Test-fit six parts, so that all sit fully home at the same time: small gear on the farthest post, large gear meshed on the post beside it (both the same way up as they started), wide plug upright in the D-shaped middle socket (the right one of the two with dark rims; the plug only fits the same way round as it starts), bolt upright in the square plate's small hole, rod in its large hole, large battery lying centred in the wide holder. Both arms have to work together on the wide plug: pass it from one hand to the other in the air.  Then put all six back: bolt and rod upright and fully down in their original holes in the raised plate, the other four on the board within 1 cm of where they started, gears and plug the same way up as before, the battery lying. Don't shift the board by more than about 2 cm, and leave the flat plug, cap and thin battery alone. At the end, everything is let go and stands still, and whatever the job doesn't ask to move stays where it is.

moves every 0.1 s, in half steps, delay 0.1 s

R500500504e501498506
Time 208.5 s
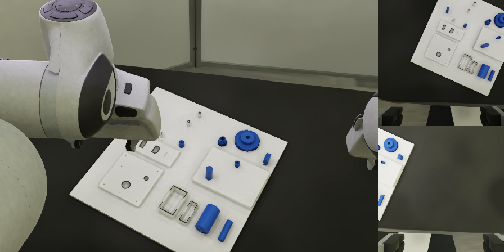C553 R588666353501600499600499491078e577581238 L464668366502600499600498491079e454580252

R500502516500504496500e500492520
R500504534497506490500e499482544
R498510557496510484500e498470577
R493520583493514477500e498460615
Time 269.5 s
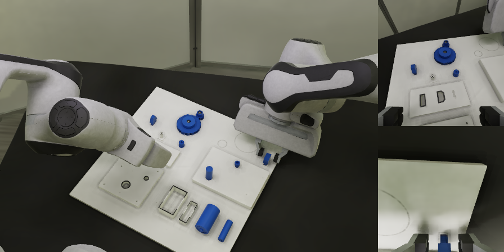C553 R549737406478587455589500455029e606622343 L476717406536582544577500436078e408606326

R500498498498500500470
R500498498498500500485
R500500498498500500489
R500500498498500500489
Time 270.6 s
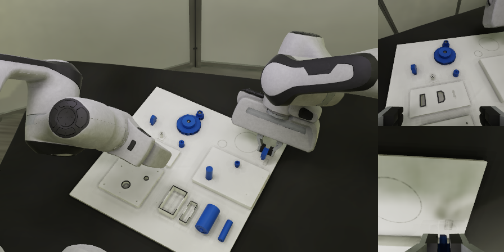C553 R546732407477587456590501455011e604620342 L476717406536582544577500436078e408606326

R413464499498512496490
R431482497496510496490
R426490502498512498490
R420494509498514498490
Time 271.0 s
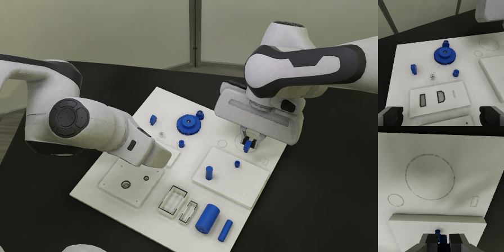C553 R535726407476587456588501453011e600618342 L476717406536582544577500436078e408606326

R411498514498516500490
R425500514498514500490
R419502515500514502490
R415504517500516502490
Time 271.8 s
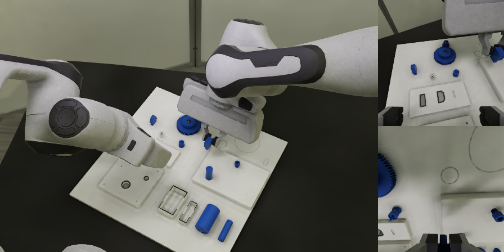C553 R513725409474587458585499447011e589622347 L476717406536582544577500436078e408606326

R406502522500518502490
R424502518500516502490
R424504518500514502490
R430504520500514502490
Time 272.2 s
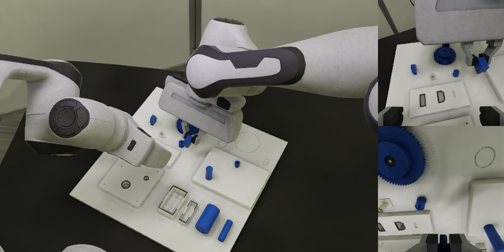C553 R501725410473587459583500444011e583626348 L476717406536582544577500436078e408606326

R432504519500514502490
R436502519498514502490
R443502516498514502490
R454502517498512500490
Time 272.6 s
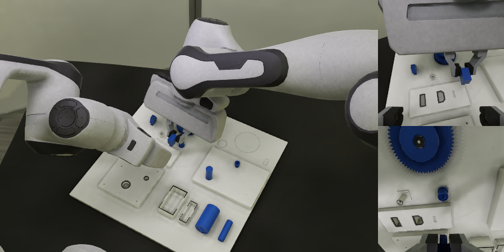C553 R492726412471587460581500441011e578629349 L476717406536582544577500436078e408606326

R463502514500512500490
R469500513500510500490
R471498511498510500490
R473498511498510502490
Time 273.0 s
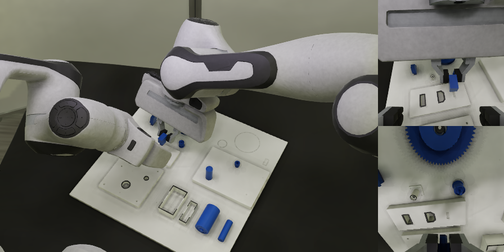C553 R487726413470587461580500440011e574631350 L476717406536582544577500436078e408606326

R473498511498510502490
R475500509498508500490
R481498508498508500490
R485498508498508500490
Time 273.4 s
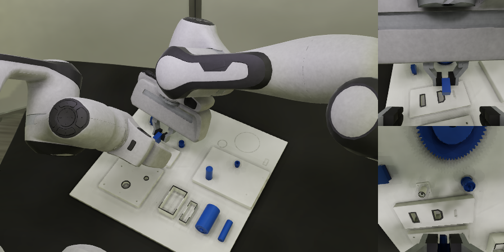C553 R485726413470587461579500439011e572633350 L476717406536582544577500436078e408606326

R491498507498508500490
R495496507498506500490
R494496505498506500490
R494496505498506500490
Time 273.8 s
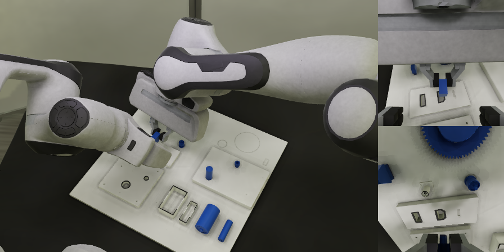C553 R483726414469587462578500438011e572633350 L476717406536582544577500436078e408606326

R494498503
R496498500
hold
hold
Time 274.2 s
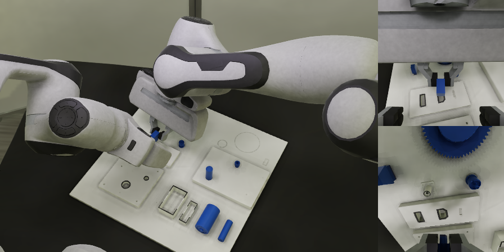C553 R483726414468587462577500436011e571634350 L476717406536582544577500436078e408606326

hold
hold
L507510509500500498470
L512518517500500498470
L514522521500500498482
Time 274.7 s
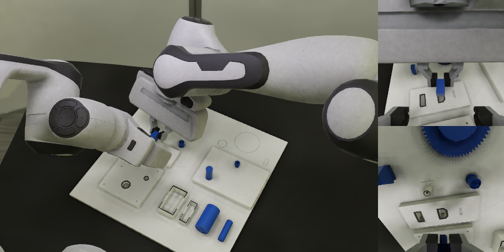C553 R483726414468587462577500436011e571634350 L476717406537582544577500436055e408606327

L519526526500500498486
L519528528500500500490
L519528528500500500490
L517526528500500500510
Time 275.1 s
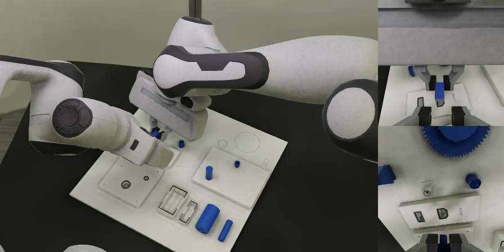C553 R483726414468587462577500436011e571634350 L477719407537582544577499436025e407608328

L513522523
L511522523
L511522523
L510522521
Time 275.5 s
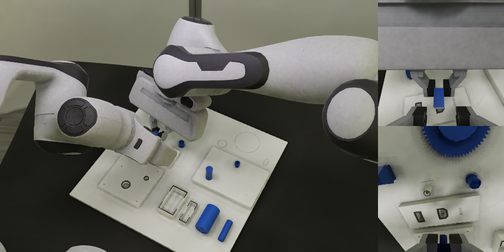C553 R483726414468587462577500436011e571634350 L479721409538582543577499436029e407610330

L510518519
L508516515
L505514513
L503512514
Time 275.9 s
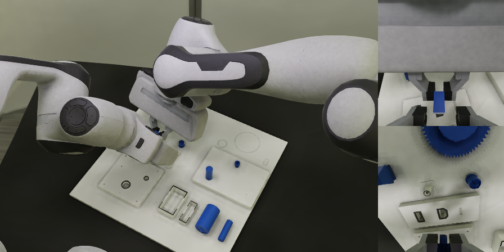C553 R483726414468587462577500436011e571634350 L480722410538582543577499436029e407612332

L503512512
L505510511
L505508508
L502504504
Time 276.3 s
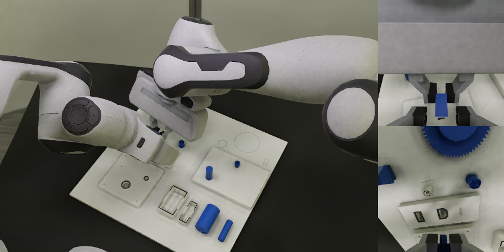C553 R483726414468587462577500436011e571634350 L480723411537582544577499436029e407613333

hold
hold
hold
hold
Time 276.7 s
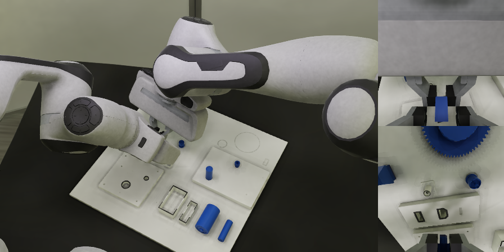C553 R483726414468587462577500436011e571634350 L480724412537582544577499436029e407614333

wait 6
L500498498500500500471
L500498498500500500471
L500498498500500500484
L498498498500500500489
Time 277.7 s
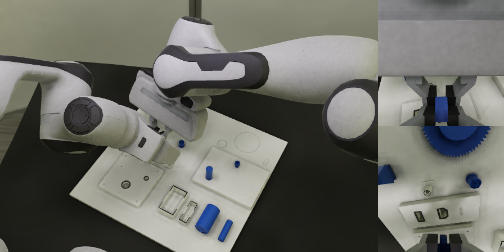C553 R483726414468587462577500436011e571634350 L480724412537582544577499436012e407614333

L498498498500500500489
L500498498500500500489
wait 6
R500500502500500500517
R500500502500500500517
R502500502500500500516
hold
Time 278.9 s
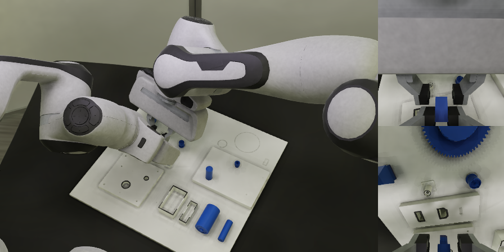C553 R483726414468587462577500436028e571634350 L480724411537582543577499436011e407613333

hold
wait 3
R509492511
R521482526
R533472541
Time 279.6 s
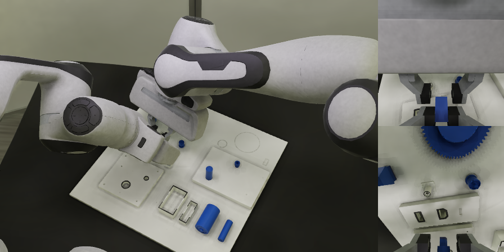C553 R483726415468587462577500436025e572633350 L480723411537582544577499436012e407613333

R544464550
R564468529505496493500
R579474506513492489500
R573480488515492486500
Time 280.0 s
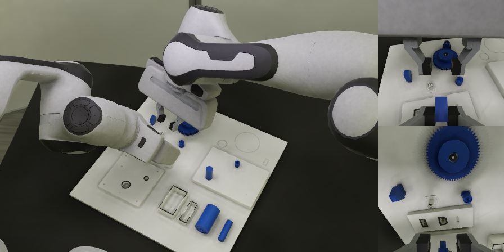C553 R489722420467587464577502436025e574632350 L480723411537582544577499436012e407613333

R581486467520490482500
R586490455526490477500
R592494442529488475500
R579494449524490477500
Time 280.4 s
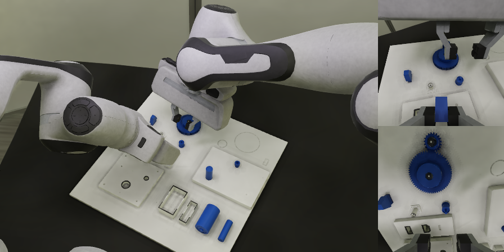C553 R499721418473591469579503439025e580625348 L480723411537582544577499436012e407613333

R585494449524492477506 L500504500500498500490
R593496448526492477506 L500506500500494500490
R603496445529492475500 L500508502500492500490
R586496455524494477500 L500508502500492500490
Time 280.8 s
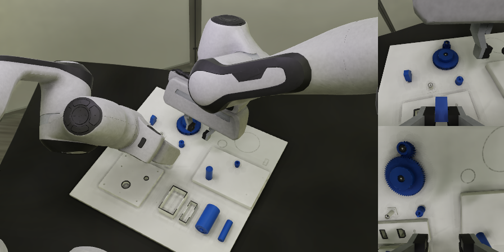C553 R508722412482596478583503444030e584614343 L480723411537582544577499436012e407613333

R587494452526494477500 L500512502500486500490
R586492455526496477500 L500516502502482500490
R586492455528496477500 L502520502502480498490
R580490459524498479500 L504520502502480496490
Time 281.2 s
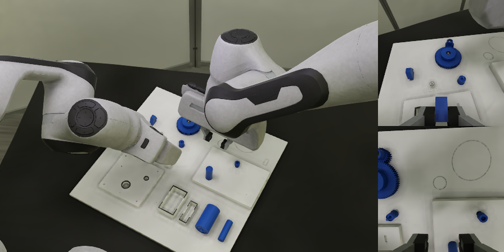C553 R518722406490599488586502449030e586606337 L480724411533583545580501440012e406614333

R567500467520500484500 L504522504499482494490
R552506476517500486500 L503522506499482494490
R541512486513502489500 L503520506500484496490
R533514490511502491500 L503518506502486496490
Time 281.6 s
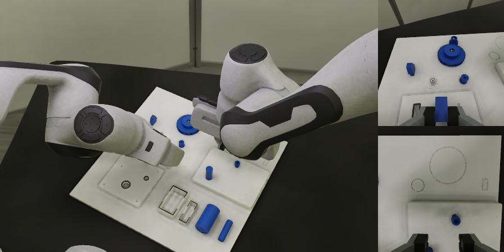C553 R526724400496600495587501451030e586600332 L480726411530583547584501445012e403617332

R528512495511504493500 L505516506502488496490
R520508500509504493500 L503512506502490496490
R516500502507504493500 L503516506502492496490
R513496505507504493500 L503518506502492496490
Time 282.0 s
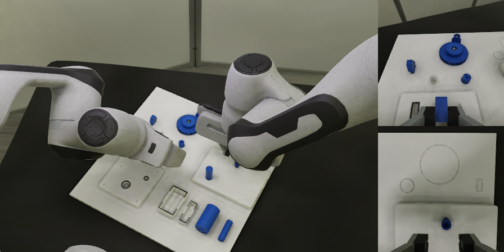C553 R528726399497600497588501452030e587600332 L480728411528583548586501448012e402619332

R511492507507504493500 L503522506502494496490
R511492507507504493500 L503520506502494496490
R511492507506504495500 L501518506502494496490
R509494505506504495500 L499514508502494496490
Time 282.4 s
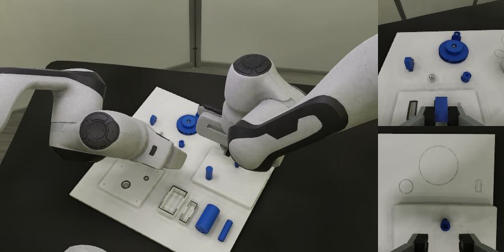C553 R529726399498600498587501452030e586599332 L481730411528583548586501449012e401620333

R506496501 L499510508502494496490
R504498500 L499510510502494496490
L499508510502494496490
L501508510
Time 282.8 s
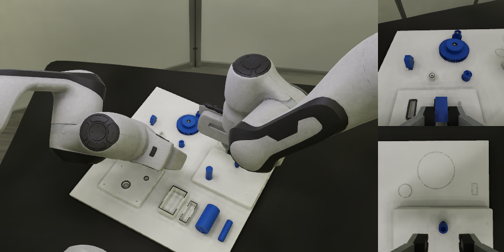C553 R530725400500600500587500450030e585598331 L480731411528583548586500450012e400621333

L501504508
L503502506
hold
hold
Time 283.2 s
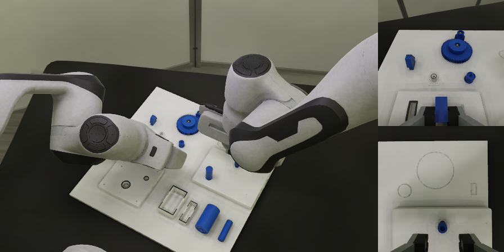C553 R530725399500600500587500450030e585598330 L480732412529582549587499451012e399624332

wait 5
L498502498
L498504498
L498506498
L498506498
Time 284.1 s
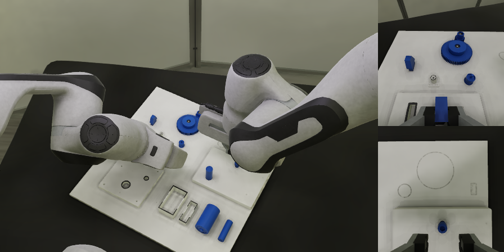C553 R530725399500600500587500450030e585598330 L481731412529582550587499451012e399625332

L500508498
L500508498
L500508496
L500508496
L500508496
L500510496
L500510496
L502510498
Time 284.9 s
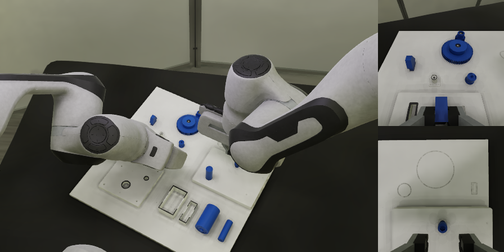C553 R530726399500600500587500450030e585598331 L480732412528582550587500451012e398625332

L502508498
L504506500
L504506500
L504506500
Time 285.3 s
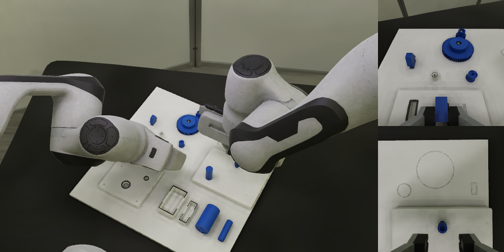C553 R530726399500600500587500450030e585598331 L480733412528582549587499451012e398625332

L504506502
L504506502
L502508502
L502512502
L502518502
L502522502
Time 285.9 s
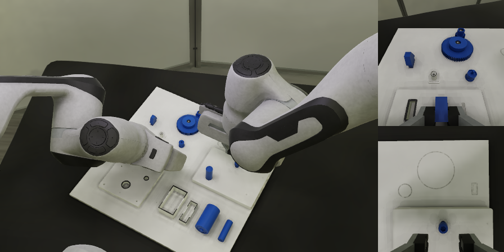C553 R530726400500600500587500450030e585598331 L480733411528582550587499451011e398626333

L502522502
L502522502
L502522502
L502522502
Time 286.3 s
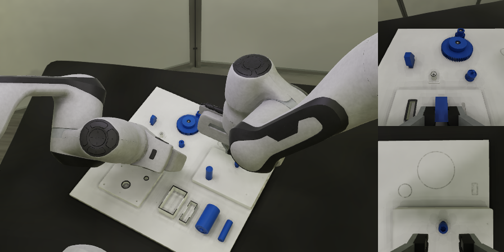C553 R530726400500600500587500450030e585598331 L480733411529582550587500451012e398626333

L502522502
L502522502
L502522502
L502522502
L502522502
L502522502
L502522502
L502522502
L502522502
L502508502
L502494504
L502490504
L502486504
L502486504
L502488502
L502488502
L500488502
L500488502
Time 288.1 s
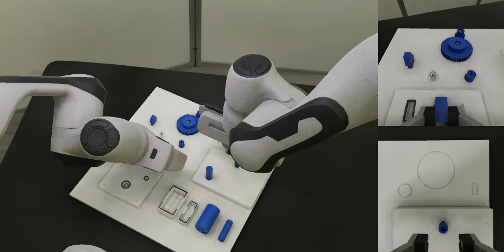C553 R530726400500600500587500450030e585598331 L481733411529582550588499452012e398626333

L498488502
L498492500
L498494498
L498496498
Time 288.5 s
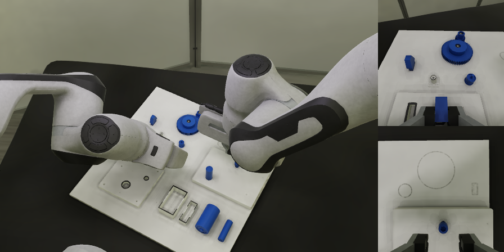C553 R530726400500600500587500450030e585598331 L481732412528582550588499452012e399625333

L500498496
L500500496
L500502496
L500504496
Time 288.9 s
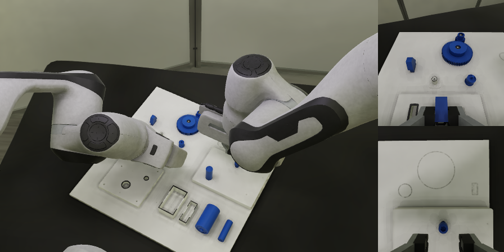C553 R530726400500600500587500450030e585598331 L481731412529582550587499451012e399624333

L500504496
L500504496
L500504498
L498504498
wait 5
L500502500
L500506500
L500508500
L500510502
L502508502
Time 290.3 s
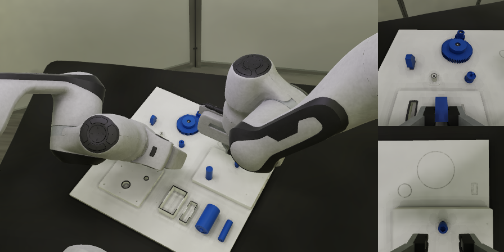C553 R530726399500600500587500450030e585598331 L480732412528582549587499451012e399624333

L504506502
L504506504
L504504504
L504504504
L504504504
L504504504
L504504504
L502504504
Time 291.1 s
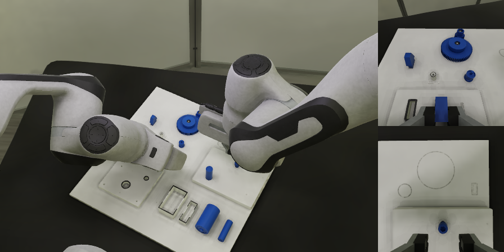C553 R530726400500600500587500450030e585598331 L480732411529582549587499451012e399624333

L501502506
L499502506
L498500504
hold
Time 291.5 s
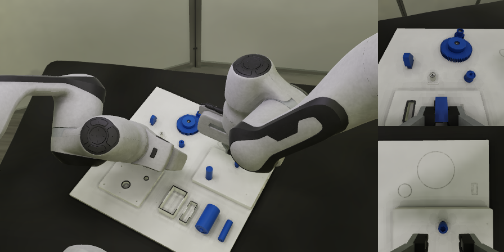C553 R530726400500600500587500450030e585598331 L481733412529582549587499451012e399625333

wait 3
L500500500
hold
L500502500
hold
hold
L500504500
L500504500
L500508500
L500512500
L500516500
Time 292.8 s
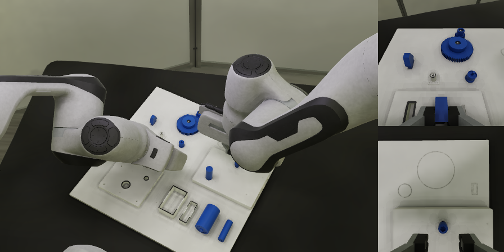C553 R530726400500600500587500450030e585598331 L481733412528582549587500451012e398626333

L500518500
L500514500
L500508500
L500504500
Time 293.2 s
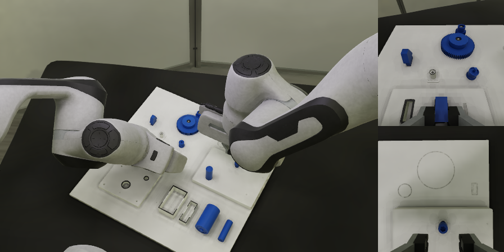C553 R530726400500600500587500450030e585598331 L481735412528582549587500451012e398628333

hold
hold
L500502500500500500516
L500502500500500500516
L500502500500500500516
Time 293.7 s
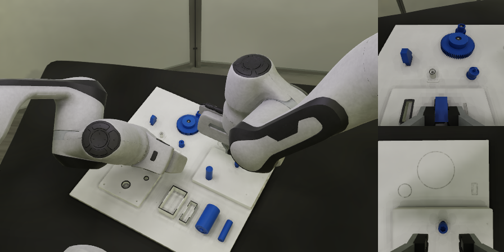C553 R530726400500600500587500450030e585598331 L481735412528582549587500451019e398628334

hold
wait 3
R500518500 L497484492
R500538500 L492468485
R500554500 L487450477
